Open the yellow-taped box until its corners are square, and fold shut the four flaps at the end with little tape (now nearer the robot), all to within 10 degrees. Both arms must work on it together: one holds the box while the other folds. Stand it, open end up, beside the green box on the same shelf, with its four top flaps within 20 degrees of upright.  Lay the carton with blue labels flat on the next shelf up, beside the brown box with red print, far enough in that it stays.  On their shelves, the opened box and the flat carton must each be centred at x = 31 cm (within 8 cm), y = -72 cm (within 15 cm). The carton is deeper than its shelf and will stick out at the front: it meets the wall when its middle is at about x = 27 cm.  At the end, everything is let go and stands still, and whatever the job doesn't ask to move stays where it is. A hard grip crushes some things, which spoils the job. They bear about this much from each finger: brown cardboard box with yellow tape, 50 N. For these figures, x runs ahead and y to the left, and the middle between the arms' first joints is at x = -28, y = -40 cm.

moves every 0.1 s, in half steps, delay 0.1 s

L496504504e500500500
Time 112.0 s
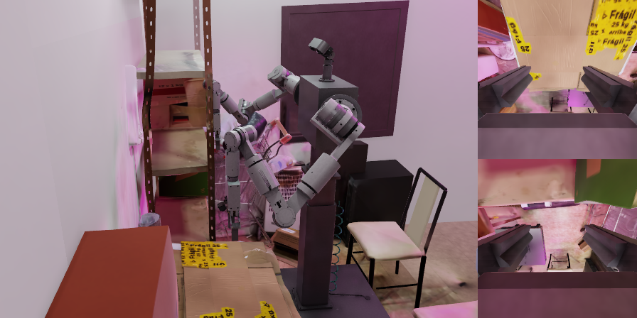C520 R470691815502600501494499600075e506654852 L492690574500600500487500599075e534658551

R501502494 L478514516504498502500e502504504
R501502494 L457530528505496507500e503506506
R500502496 L438544536505494509500e507508509
L424556537505492511500e507510511
L412568536505492515500e509514511
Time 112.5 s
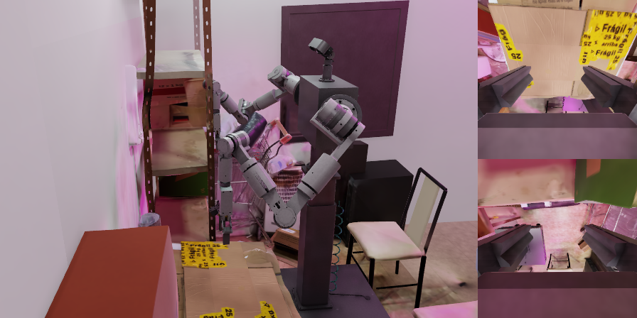C520 R470691815503600501494499600075e506654852 L482697579496600503482496598075e535660552

L405578531502494518500e511516513
L401582523498496520500e511516515
L404584513496498520500e511514515
L407584505494500522500e511514515
L416578500490504521500e511514515
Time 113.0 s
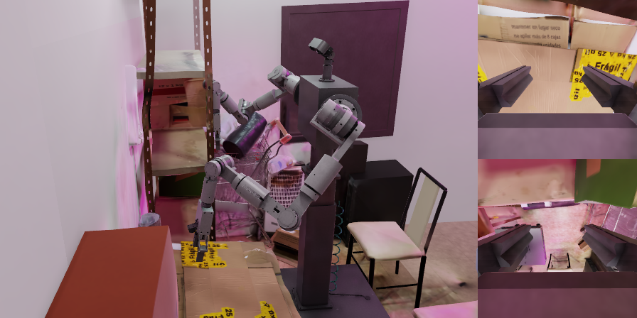C520 R470691815502600501494499600075e506654852 L456719584479598502478493597075e537663556

L426570499490506519500e509512513
L438560498490508519500e509510511
L450548499491508515500e509510509
L464536501493508511500e505508509
L480518502495506508500e506506505
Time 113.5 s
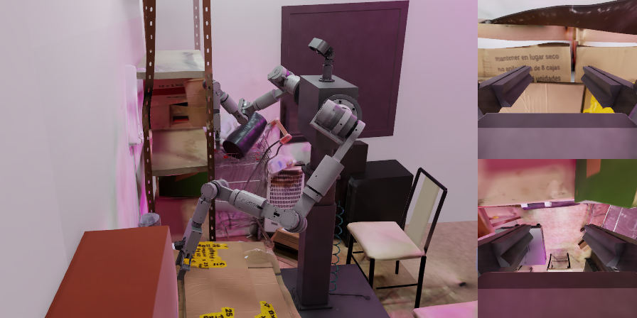C520 R470691815502600501494499600075e506654852 L439736582464593495483499599075e539666559

L493504505e502502502
L497500506
L498498504
L497498506
L497498506
L497498506
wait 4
L500502500
L500504500
L500504500
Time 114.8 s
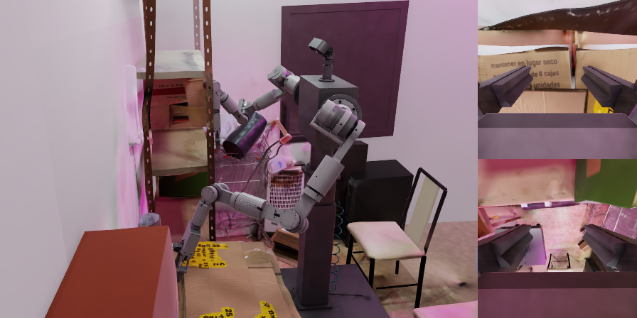C520 R470691815502600501494499600075e506654852 L437738583462592494485500599075e540666559

L498506500
L498506500
L500504500
L500504500
L500506500
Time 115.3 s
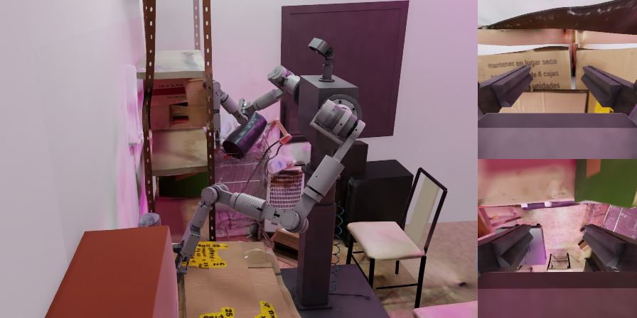C520 R470691815502600501494499600075e506654852 L437739583461592494485500599075e540667560

L500506500
L500506500
L500506500
L500504500
L500504500
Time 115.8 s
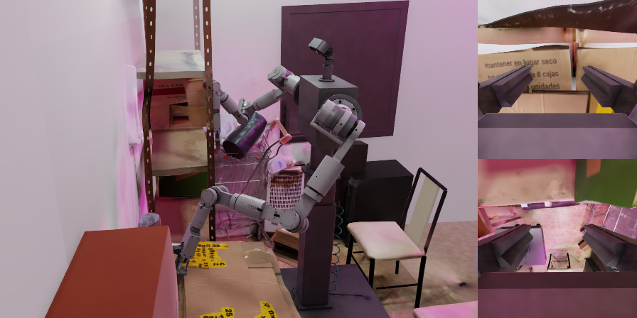C520 R470691815502600501494499600075e506654852 L437740583461592494485500599075e540667560

L500506500
L500506498
L500504500
L500506500
L500506500
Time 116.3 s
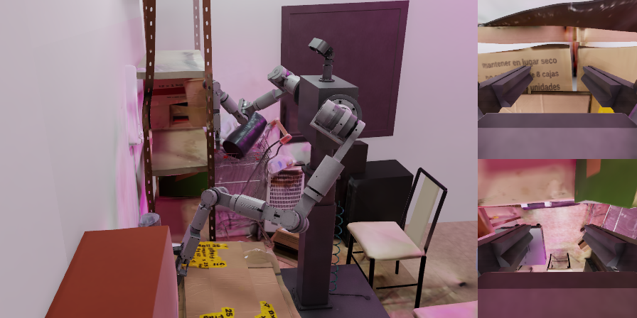C520 R470691815502600501494499600075e506654852 L437741583461592494485500599075e540667560

L500506500
L500500500
L500500500
L502500500
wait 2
L508500501
L516500502
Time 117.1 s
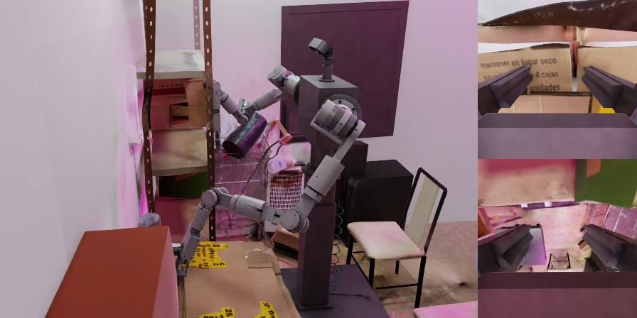C520 R470691815502600501494499600075e506654852 L437742583461592494485500599076e541667560

L522502502
L526502502
L530504503
L522504502
L522504502
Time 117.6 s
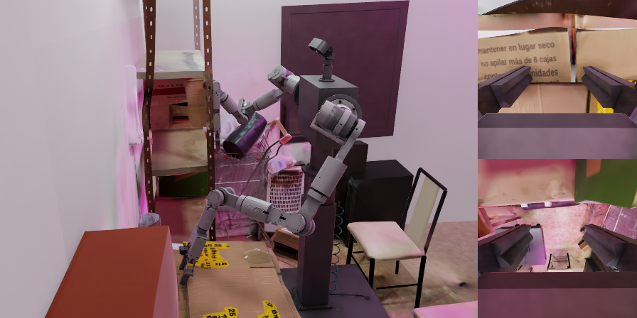C520 R470691815502600501494499600075e506654852 L443742585461592495486500599076e545669559

L526502502
L528504503
L520504502
L520502504
L526502504
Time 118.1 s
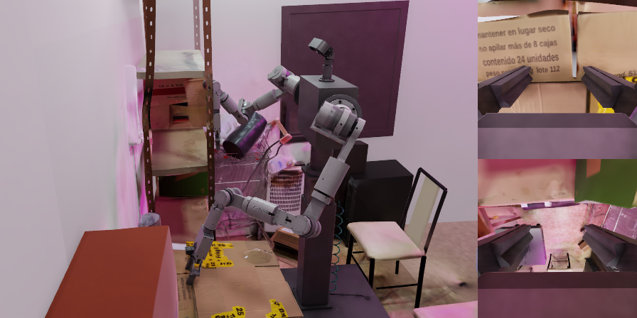C520 R470691815502600501494499600075e506654852 L449743585461592495486500599076e550671557

L530504503
L522504502
L522504502
L526504504
L528504503
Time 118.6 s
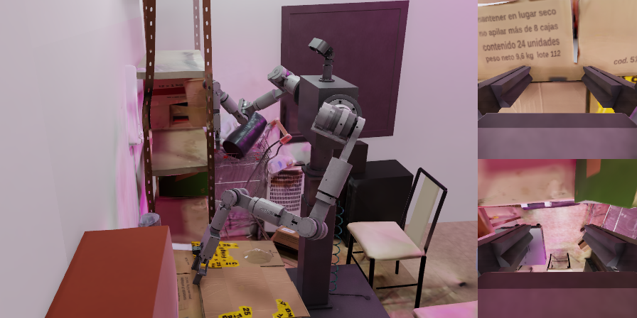C520 R470691815502600501494499600075e506654852 L455743586461592494485500599076e555672556

L520502502
L522504502
L526504504
L530504505
L522502502
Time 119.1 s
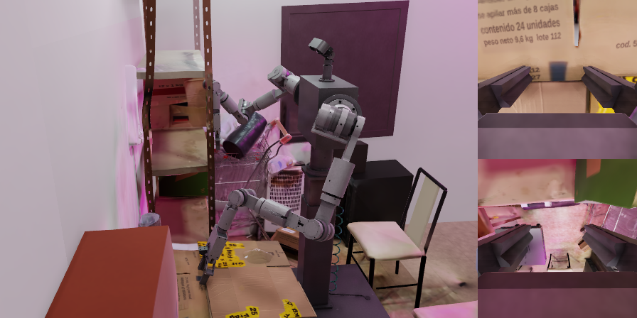C520 R470691815502600501494499600075e506654852 L461744587461592494485500599076e560673555

L518472500500506504493
L520444500497510506493
L537446495495516512481
L551452495494522518486
L559458494492522517478
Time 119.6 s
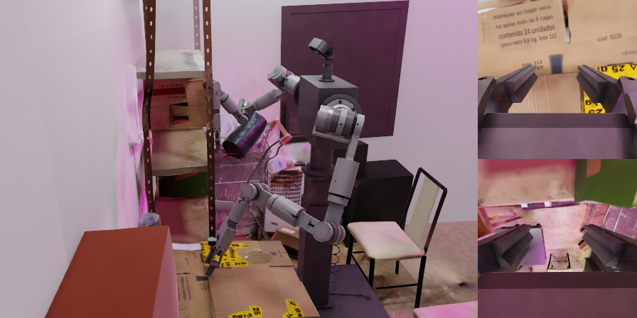C520 R470691815502600501494499600075e506654852 L469734588454589497495501600058e568672549

L557460495492522517488
L534480497495514508493
L512498497
hold
hold
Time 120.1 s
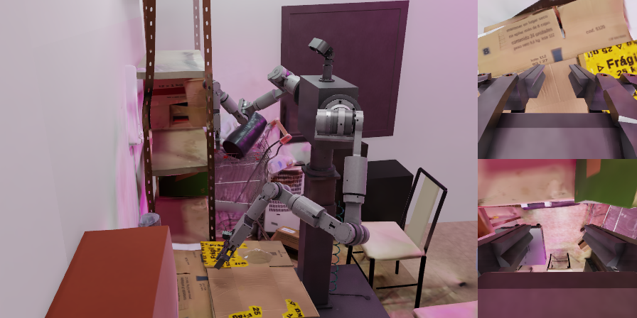C520 R470691815502600501494499600075e507655851 L477727587446584499507506600039e582669541

hold
R509516485498498498500e509512493
R540556440494492495500e531542475
R586602384487486491500e563576452
R636626336477480486500e599598433
R682620302467480483500e632602422
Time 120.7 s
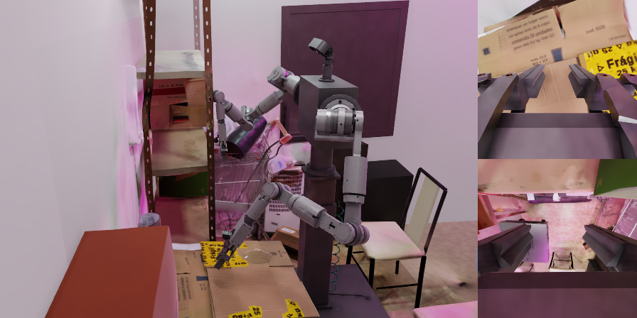C520 R483706797507600494486507599075e517665844 L477727587446584499507506600039e582669541

R715592286462486478500e655592416
R727548289460492476500e663572415
R707504313460496478500e654546424
R663480353466498483500e628526442
R599478413479500490500e580510465
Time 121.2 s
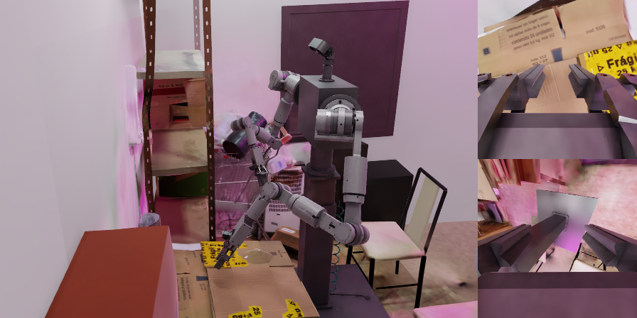C520 R536721745527589462481543588075e553685824 L477727587446584499507506600039e582669541

R537490467492502495500e529502487
R507498495
hold
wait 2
R497502494e500500500
R490504479496504500500e502500496
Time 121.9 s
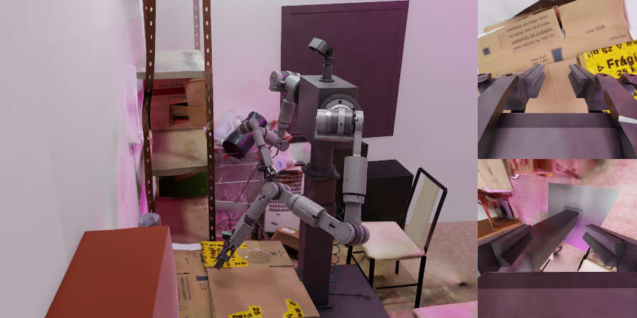C520 R545719737529585456483549585075e562686820 L477727587446584499507506600039e582669541

R482508458492510501500e509500493
R475512441492514501500e511502487
R467514426490518503500e512502481
R460518414486520503500e516502479
R453520407486522503500e516502475
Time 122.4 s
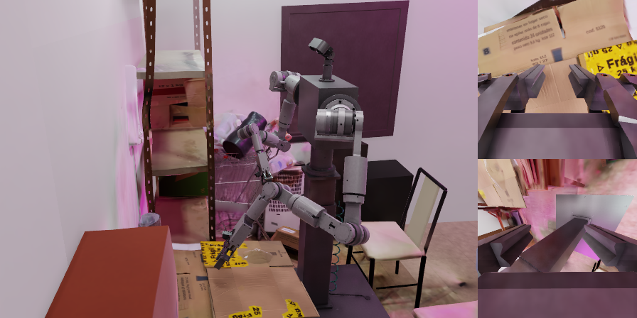C520 R537722722521582446493556582075e564686817 L477727587446584499507506600039e582669541

R449520403485524505500e517502473
R447522401483526506500e521500474
R447522402485526509500e523500472
R449522407485524511500e521500470
R452520411485522511500e521498472
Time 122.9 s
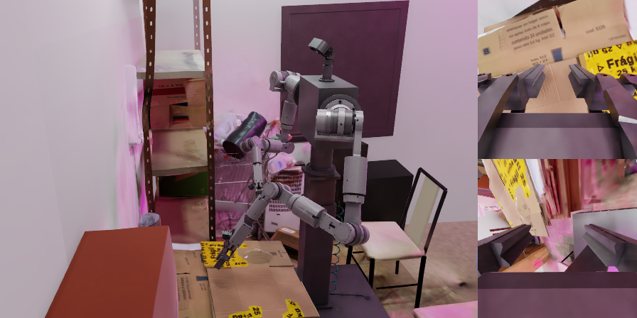C520 R523728696502573432508568573075e569687809 L477727587446584499507506600039e582669541

R458516418485522511500e519498470
R461512424487520511500e519498472
R468508431487518513500e517496471
R476502439487516513500e520496478
R481498446489512511500e514496477
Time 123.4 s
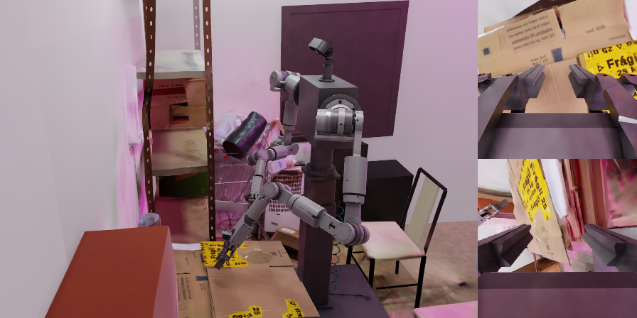C520 R512732675480563425512578562075e574686802 L477727587446584499507506600039e582669541

R488496455491510509500e512496479
R491494465491508509500e509498485
R494496475493504507500e507498491
R497498486e503498492
R501498494e502500496
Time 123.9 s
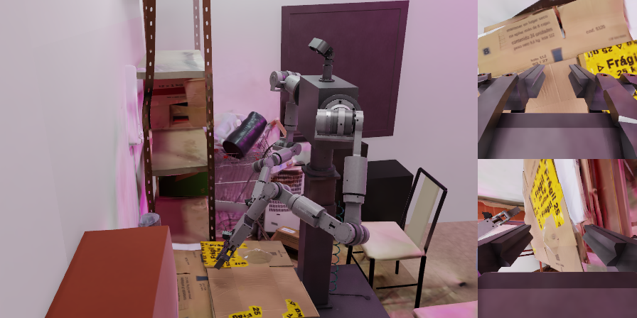C520 R509732666470555422511583555075e576685798 L477727587446584499507506600039e582669541

hold
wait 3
L504504498e504500500
L517512494492502499500e506496497
L533522489482504500500e507492491
L548530486476508500500e511488487
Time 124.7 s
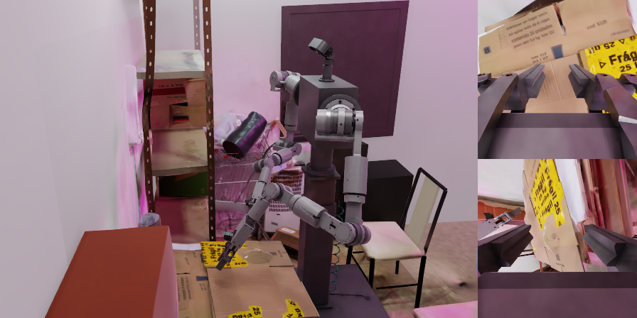C520 R509732665470555422511583555075e577685798 L480729586446584496509510599039e583668540

L560534486472512499500e516486483
L571534489472514501500e518484482
L581530494469518505500e522480480
L590524503471520507500e522480480
L599516512475524508500e522480480
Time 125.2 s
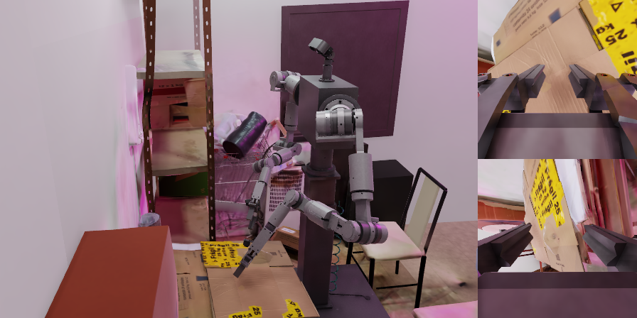C520 R509732665470555422511583555075e577685798 L498737584442579481520536591039e587664536

L607508520479526508500e526478480
L612500529485526509500e526478480
L615492537493528507500e526478480
L615486541497528506500e526476480
L611482539502524504500e523480486
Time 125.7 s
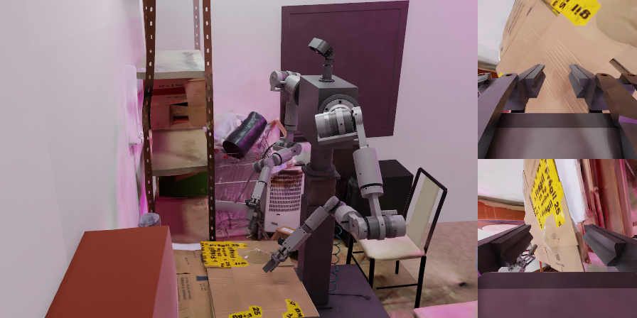C520 R509732665470555422511583555075e577685798 L527737592432572487538550578039e594658531

L601480536506520503500e521482488
L585480530506516503500e517486490
L564482522506510503500e513490495
L537488512504506500500e508494497
L514496503e502496498
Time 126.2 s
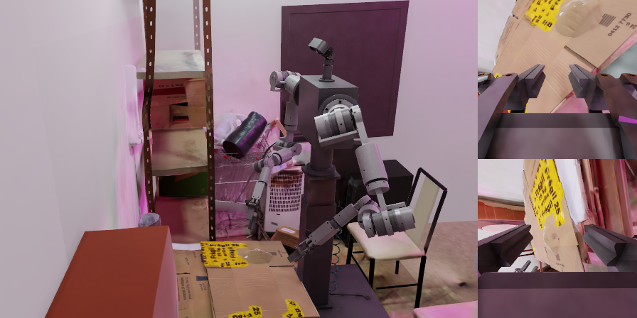C520 R509732665470555422511583555075e577685798 L550732600429570501548548573039e598654528

hold
hold
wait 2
L502504498e500502502
L507512491496502502500e502504504
L514522481489506505500e503506506
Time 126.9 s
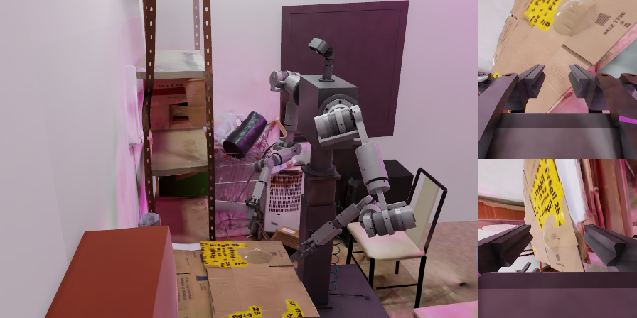C520 R509732665470555422510583555075e577685798 L551733599429570501549548573039e599654528

L518530476485508509500e503510508
L523536468481510510500e503512510
L526538464481514512500e503512510
L526536462480518516500e503510510
L526534460478520518500e505514515
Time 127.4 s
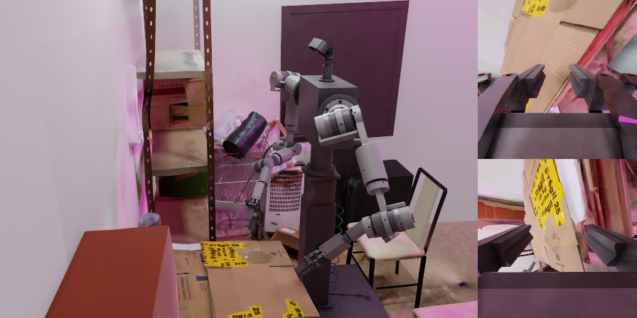C520 R509732665470555422510583555075e577685798 L557742590422563498550564559039e599656529

L526530462478522520500e505514515
L521524466480526522500e505514515
L519518472482528522500e503512514
L518514476484530523500e503512514
L518508482486532521500e503512512
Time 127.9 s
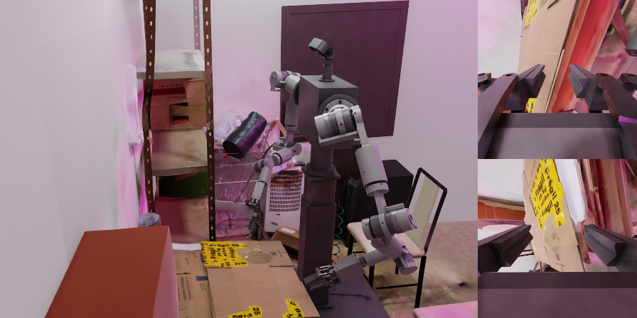C520 R509732665470555422510583555075e577685798 L563748581412546507546583533039e601660534

L515502489488534521500e503510512
L513500493492534519500e505510513
L512498499494532518500e505510513
L512496503494528516500e505510515
L512496505497524514500e503510512
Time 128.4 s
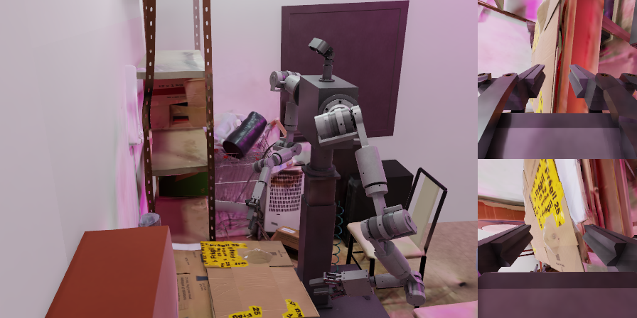C520 R509732665470555422510583555075e577685798 L566748578410531531536592512039e601662537

L510496503497520510500e503508510
L506496505497516508500e502504504
L504498502500510504500e502502504
Le500502502
hold
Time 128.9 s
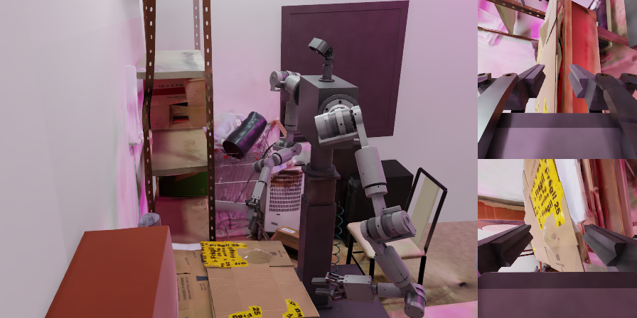C520 R509732665470555422510583555075e577685798 L568748579414526544531595506039e602664539

hold
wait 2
R500502498500502500494 L487504505
R498506496500502500494 L477508508
R500506496500500500487e481504508 L475510508
R500506496500500500488e475506512 L477510510
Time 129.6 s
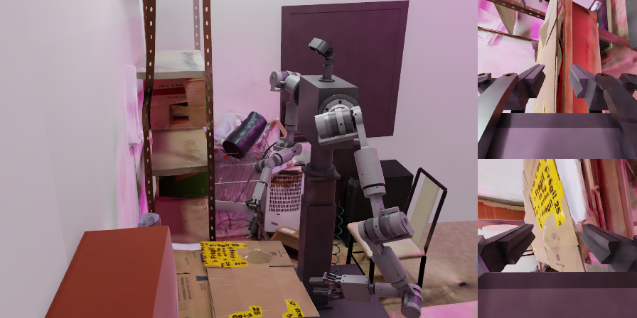C520 R510732664470555422511583554068e577685797 L566749581414525544531595506039e600664539

R498506496500500502492 L475510510
R498504496 L479508506
R501506494500500500487 L481502508
R501508492500500500494e480502504 L477498510
R501508492500500500489e476504504 L475498512
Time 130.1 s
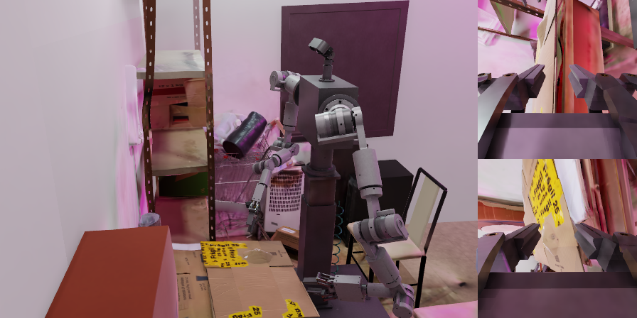C520 R510734663470555422511583554049e573686798 L560750584414526544532595506039e596665539

R498506496 L483500506
R498506496500500500494 L483500506
R501508492500500500487 L477498510
R501508490500500500487 L473498511
R498506496500500500490e482502504 L483498506
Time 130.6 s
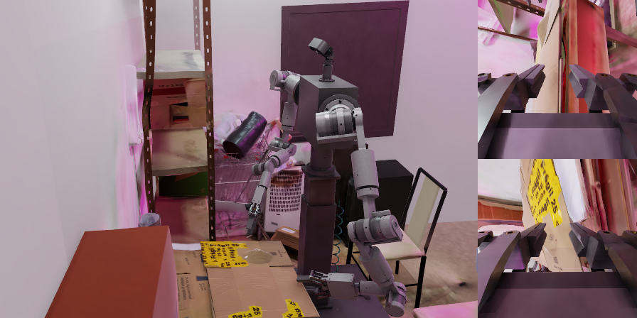C520 R509736662470555422510583555032e570686798 L554750586414526544532595506039e591664537

R499506494500500500487e478502504 L489488505
R499510492500500502487 L489480505
R499508492500502500489 L488482503
R503510494500500500492 L490480501
R501508492500500500492e482502502 L492474499
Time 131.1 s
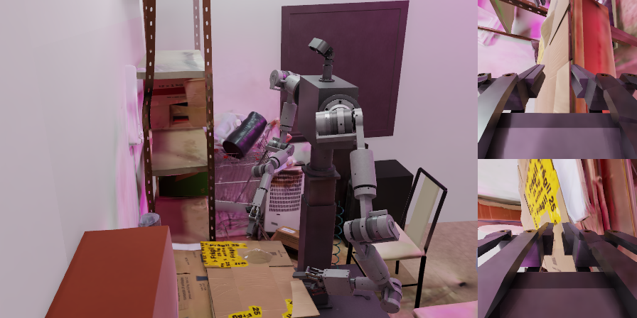C520 R510738660470555422511583555010e567686798 L551746587414526544532595506039e587662534

R499508494500500500495e480502500 L492472499
R498506496 L494478499
R500508496 L490482501
R501510494 L484480502
R501512494 L482478504
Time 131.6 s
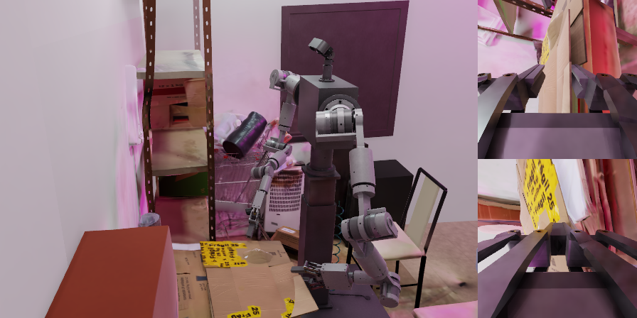C520 R509741659470555422511583555000e564686798 L549740588414526544532595506039e584658530

R500508496 L486484503
R500508496e484500502 L493494511500500500496
R500510496e480500502 L494500524
R498510496 L493500527
R498508496 L496500522
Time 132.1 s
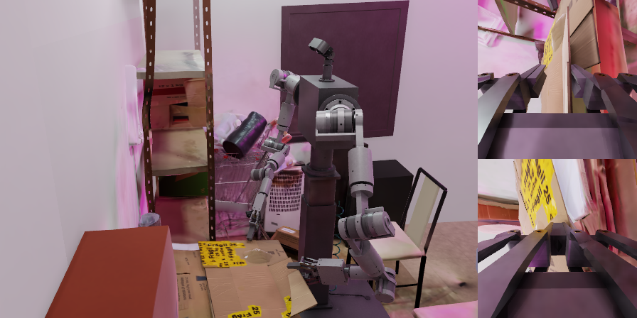C520 R510743657470555422511583555000e561686797 L546738591414526544532595506035e581657528

R500502496 L498502520
L498502522
L496502524
L496502520
L496502516
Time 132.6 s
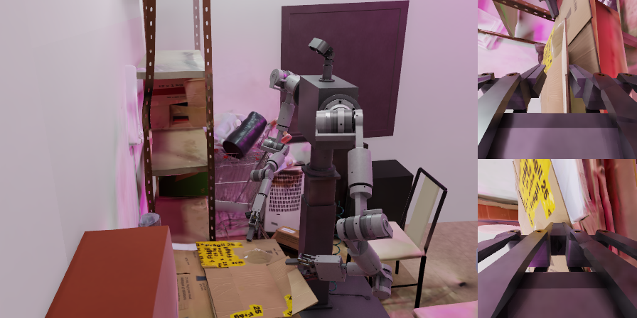C520 R509744657470555422510583555000e560686797 L545738597414526544532595506035e581658530

Re485500505 L498502516500500500494
Re483500506 L498502516500500500494
L499502514500500500493
L499502512
L499502510
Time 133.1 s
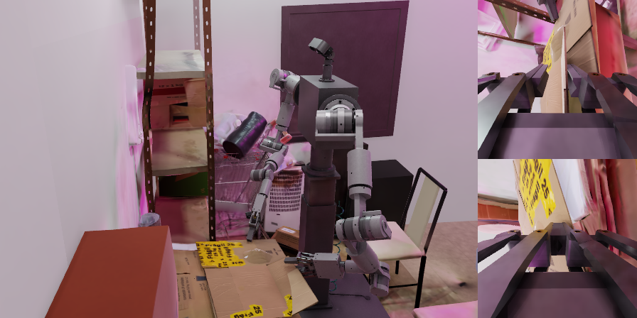C520 R509744657470555422510583555000e559686797 L544738601414526544531595506027e580660532

L497502510
L499502510
L499502508
L499500506
Re485500505 L499500506
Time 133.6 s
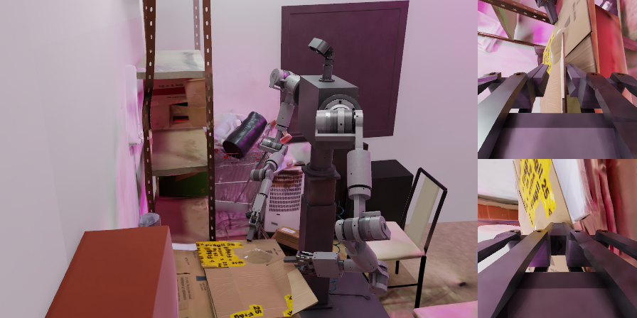C520 R509744657470555422511583554000e559686797 L544739603414526544531595506026e580661533

Re485500505 L499502506
L500504502498500500494
L502504500498500500494
L502504500500500500491
L502506500
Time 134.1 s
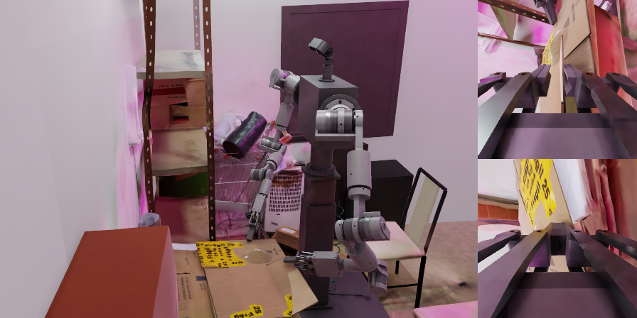C520 R509744657470555422510583554000e557686798 L544739604414526544531595506019e580662533

L502506500
hold
L502502500500500500495
Re487500505 L502504500500500500495
Re485500505 L502506500500500500494
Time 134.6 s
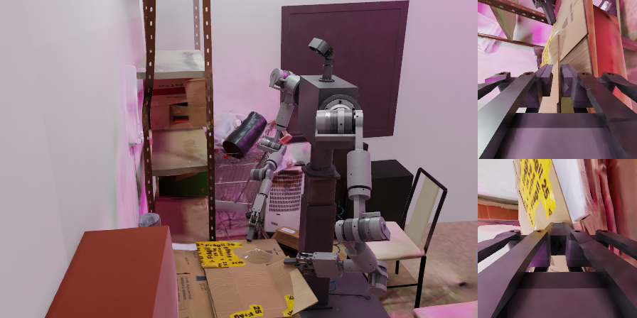C520 R509744657470555422511583554000e557686798 L544740604414526544531595505011e581662534

L502506500
L502504500
hold
L500502500500500500496
hold
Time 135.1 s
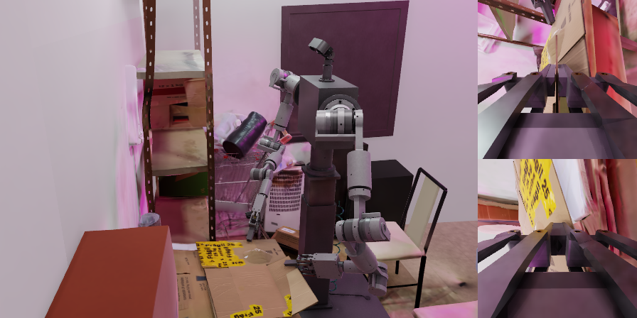C520 R509744657470555422510583554000e555686798 L545741604414526544532595506003e581663535

hold
hold
hold
L500500500500500500504
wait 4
R488498503 L502492500
R477496506 L502484500502500502500
R473496507 L502482500504500504500
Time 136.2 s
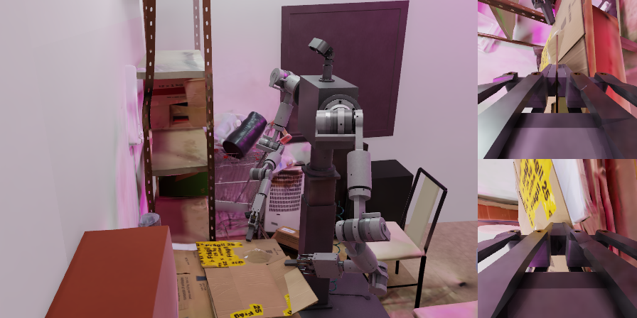C520 R508743657470555422510583554000e554686799 L545740605414526544531595506002e581663535

R473496507 L502480502
R483498504 L500488502
R496498502 L500484502
R502496502 L502474504502498502500
R500498504 L502472504502498504500
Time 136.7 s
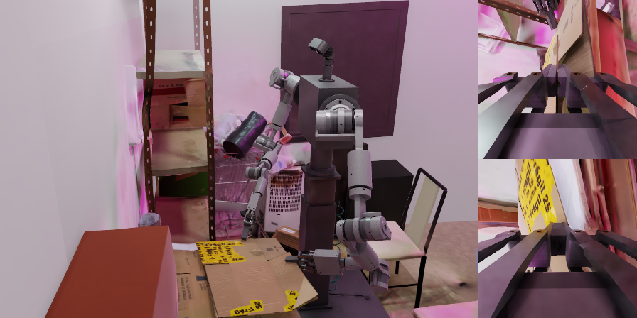C520 R503742658470554422510583554000e550686800 L545736605413523544529595507002e581662534

R500498502 L502472504
R500498502 L501472506500500502500
R500498502 L501472508
R500496502 L501474508502500502500
L501474508
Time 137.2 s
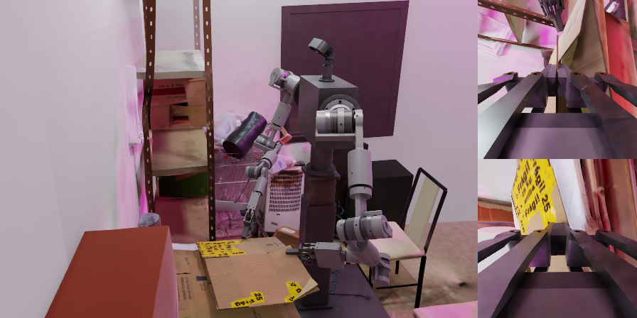C520 R503741659470554422510583554000e549686801 L546729607413521544527596506002e581660532

R500498502 L501472510500500504500
Re489498505 L501482506
R500498502e487498505 L501484506
R500496502 L499478510
R500496502 L499474514502500502500
